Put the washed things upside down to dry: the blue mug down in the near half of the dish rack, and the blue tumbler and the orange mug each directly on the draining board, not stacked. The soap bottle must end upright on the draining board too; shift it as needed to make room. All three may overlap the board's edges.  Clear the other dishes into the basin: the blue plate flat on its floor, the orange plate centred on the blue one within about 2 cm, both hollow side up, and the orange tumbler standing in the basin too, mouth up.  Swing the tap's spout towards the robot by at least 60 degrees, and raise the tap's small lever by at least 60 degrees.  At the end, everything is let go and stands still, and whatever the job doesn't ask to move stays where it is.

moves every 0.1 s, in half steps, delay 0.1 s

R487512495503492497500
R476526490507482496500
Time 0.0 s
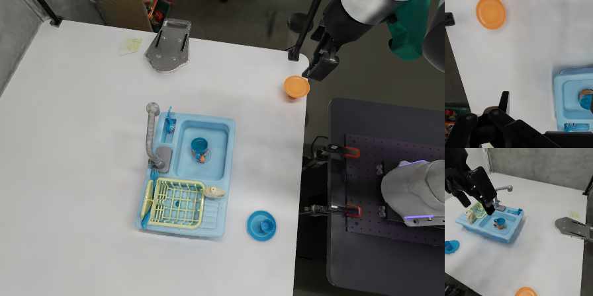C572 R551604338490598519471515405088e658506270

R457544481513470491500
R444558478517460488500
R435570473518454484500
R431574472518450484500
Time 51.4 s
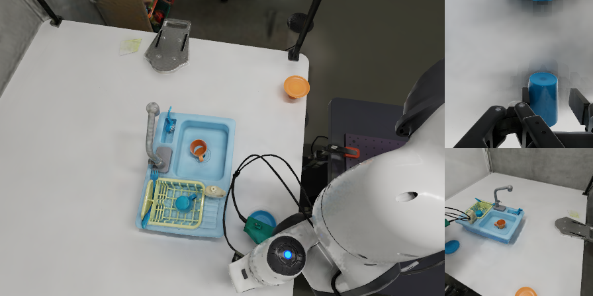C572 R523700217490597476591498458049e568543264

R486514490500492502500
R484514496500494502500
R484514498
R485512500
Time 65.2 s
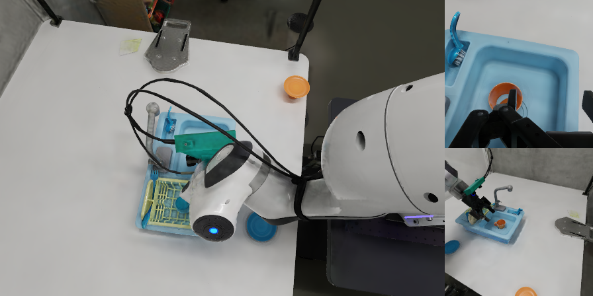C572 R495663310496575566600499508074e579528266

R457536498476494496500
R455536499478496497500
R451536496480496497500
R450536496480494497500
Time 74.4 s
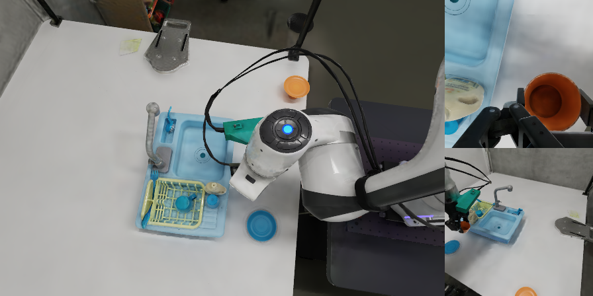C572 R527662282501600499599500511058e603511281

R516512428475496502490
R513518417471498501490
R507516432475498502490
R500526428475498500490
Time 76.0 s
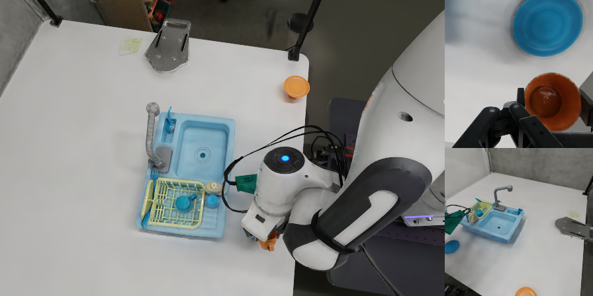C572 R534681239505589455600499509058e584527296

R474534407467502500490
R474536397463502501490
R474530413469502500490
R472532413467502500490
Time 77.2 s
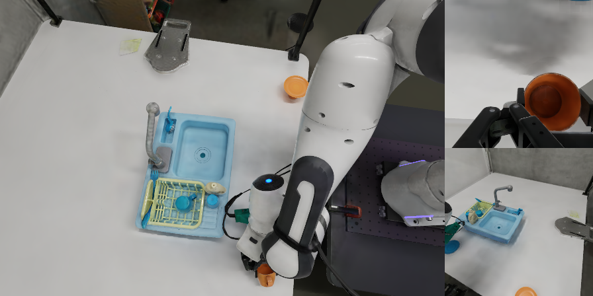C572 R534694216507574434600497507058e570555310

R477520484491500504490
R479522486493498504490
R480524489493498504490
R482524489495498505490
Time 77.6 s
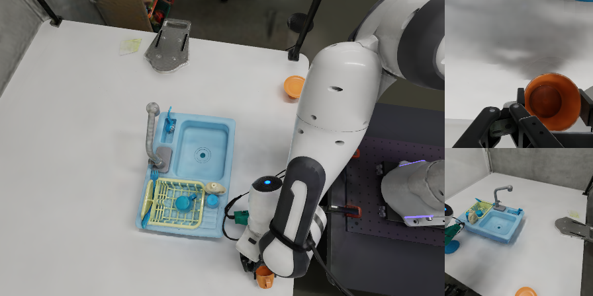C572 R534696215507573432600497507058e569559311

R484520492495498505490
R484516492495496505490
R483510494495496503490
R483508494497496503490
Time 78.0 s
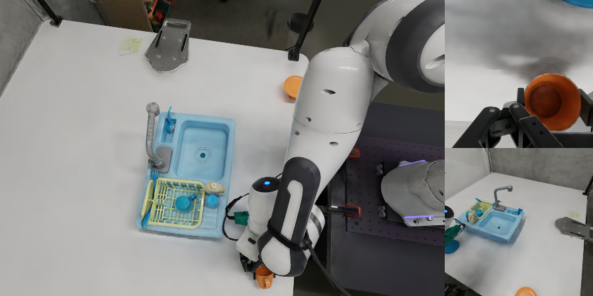C572 R534698214507573432600497506058e568561311

R485506494497496503490
R487504495497496503490
R489504493
R493504494
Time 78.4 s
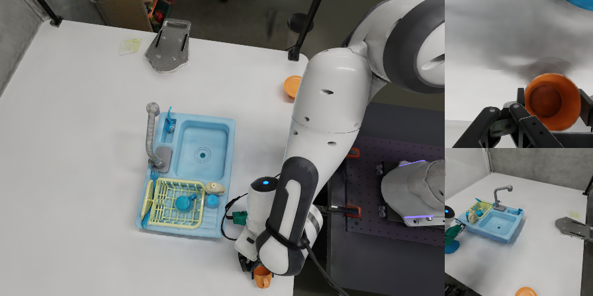C572 R532698214506573432600499507058e568562311

R497502495
hold
hold
hold
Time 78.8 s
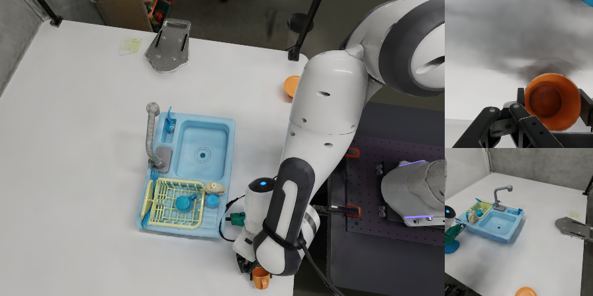C572 R531699213506572431600499508058e567563311

hold
hold
hold
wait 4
R502498500500500500514
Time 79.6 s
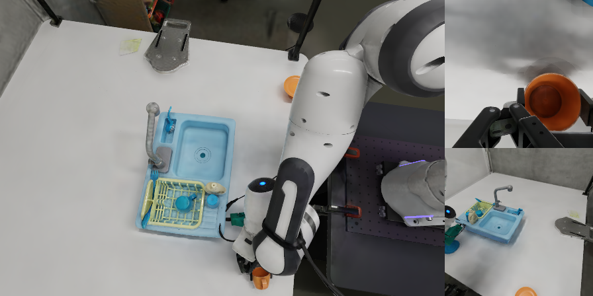C572 R531699213506572431600499508058e567563311

R502498500500500500505
R502498500500500500505
hold
hold
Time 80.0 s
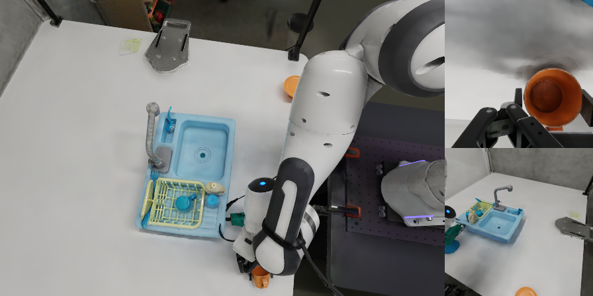C572 R531699213506572431600499508062e567563311

hold
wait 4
R501498502510500501500
R501498502518500501500
R501498504534500502500
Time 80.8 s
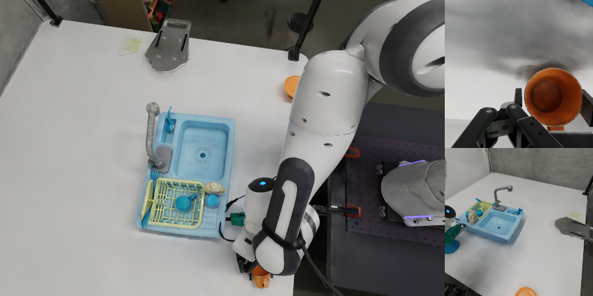C572 R532699214507574433600499509062e566559306

R500500506549502504500
R499498506558502506500
R497494503562502507500
R495490505564504508500
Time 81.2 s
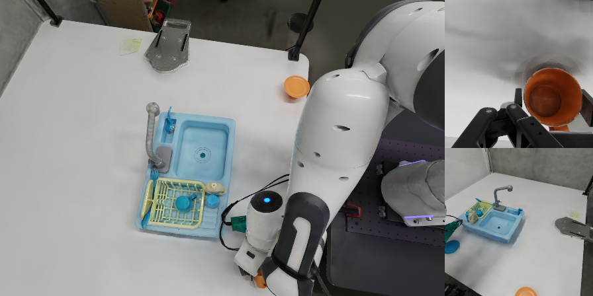C572 R533700213507586449599498510062e566551289

R492488508564506510500
R491488510564506510500
R494490509560506509500
R498494508558506508500
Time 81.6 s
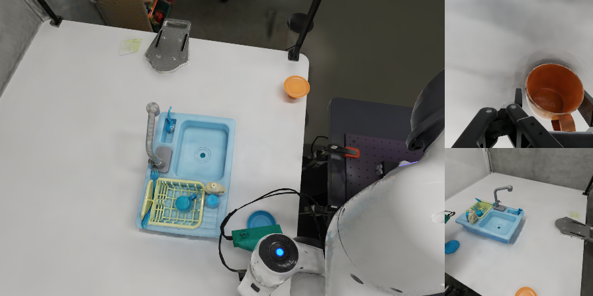C572 R532698213503597478599499510062e574538256

R498502508558506506500
R498510510558504506500
R497518514560502507500
R491524518562502507500
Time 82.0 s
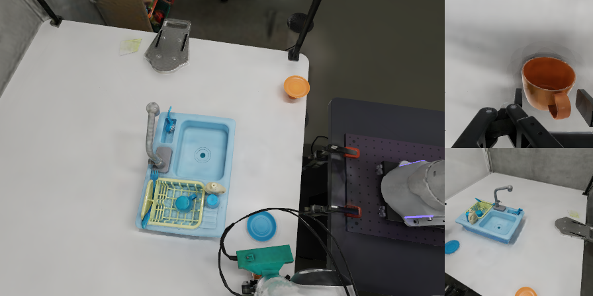C572 R533694211501600503600498509062e591535229

R486532523564502510500
R478538530564500510500
R472542530565500512500
R467542531565498512500
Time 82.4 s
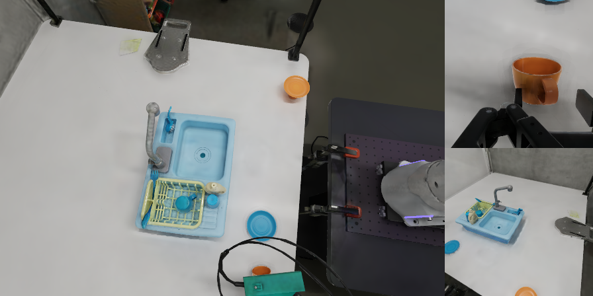C572 R536694210501594533600497507062e606542212

R466540531567498513500
R463538532567498513500
R461536531566496515500
R459534531568496515500
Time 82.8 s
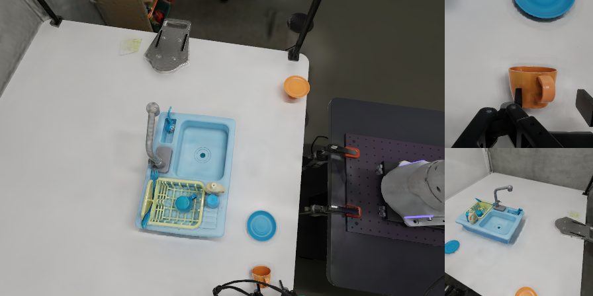C572 R536695211500584555600496506062e613552203

R459534531568494515500
R460534529552494515500
R458534527536494513500
R460530529522494512500
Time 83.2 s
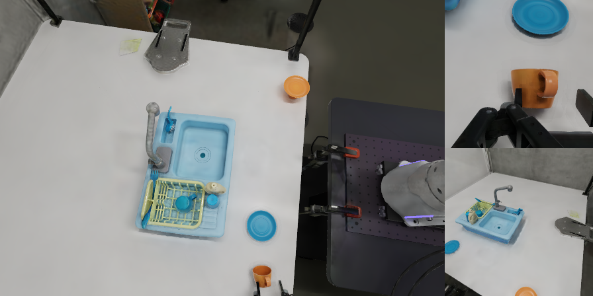C572 R536697211498569572600496506062e615564198

R464524530516496510500
R468520529512496509500
R474518529512496509500
R480520524511498507500
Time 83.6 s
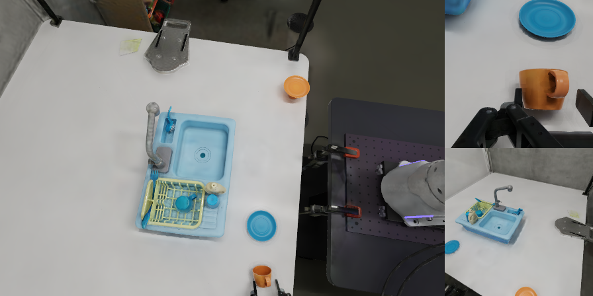C572 R533697212495566575600499507062e615568197

R485520517507498504500
R492514508
R498508501
R503502497
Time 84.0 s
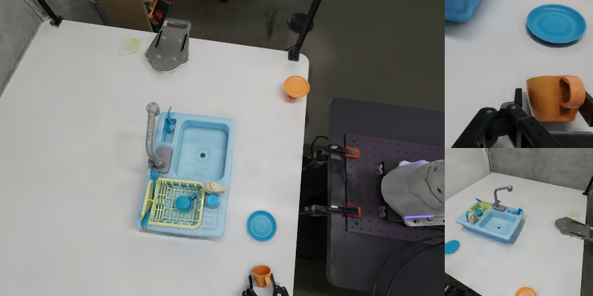C572 R531700215493563577600501508062e614572196

R506498493
R507498496
R509498498
R508496500
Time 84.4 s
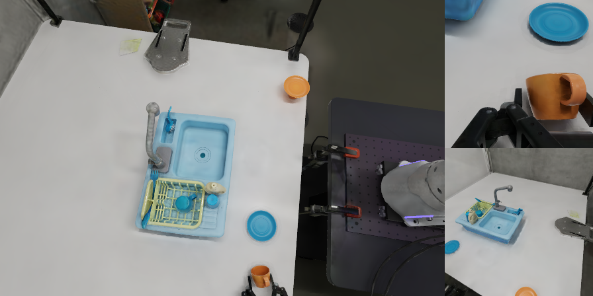C572 R531700215493563577600501509062e614572196

R506496500
R506494500
R506494500
R504496501
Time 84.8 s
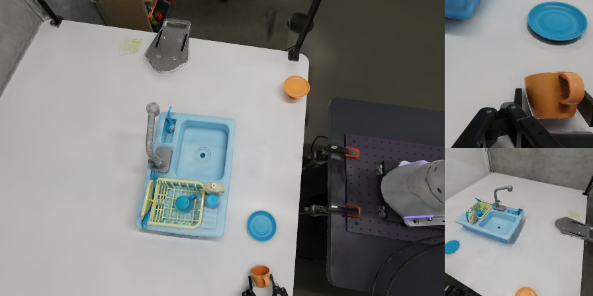C572 R531700214493564577600500508062e614572197

R503498503
R503500505
R503500505
R503500503
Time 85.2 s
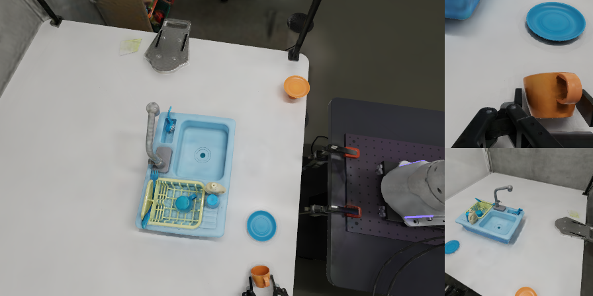C572 R531699214494564577600500508062e614571197

hold
hold
hold
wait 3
R498502500500500502460
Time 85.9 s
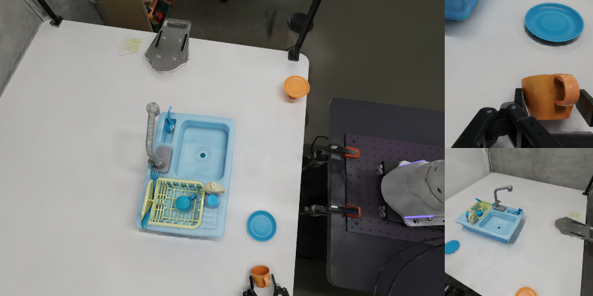C572 R532699215494564577600500508062e614571197

R498502500500500502460
R498502500500500502460
R498502500500500500460
R498502500500498500460
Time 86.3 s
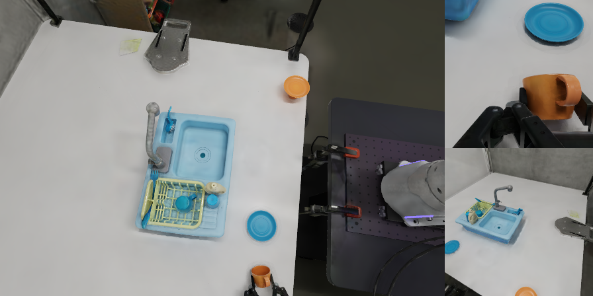C572 R532699215494564577600500507053e614571197

R498502500500498500460
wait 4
R498482501500500502490
R496462501
R489436510496508516490
R483412518493514529490
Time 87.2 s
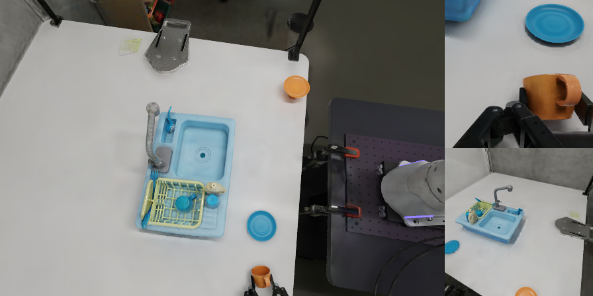C572 R530696215492564577600504507053e616567197

R481402526492520539490
R482402531491524545490
R484408531488526547490
R484414531488526548490
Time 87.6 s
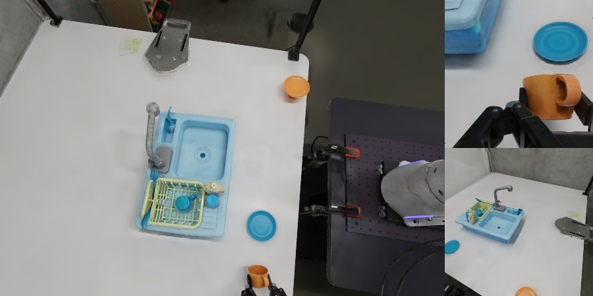C572 R526684218487565575597523497053e620561198

R483420533486526548490
R482426531486526548490
R480434530483526549490
R479440528483526549490
